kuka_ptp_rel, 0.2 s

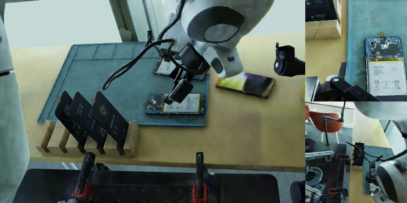R joints 6 39 -23 -112 58 115 35, 541 -23 86, -6 62 -78, 100 1 -7, 88. Camera -4 -198 714, 61 25 -75, 17 -97 -19

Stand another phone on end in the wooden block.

PTP_REL {A1 -3.09, A2 3.43, A3 1.61, A4 2.84, A5 2.26, A6 -2.32, A7 -3.49}
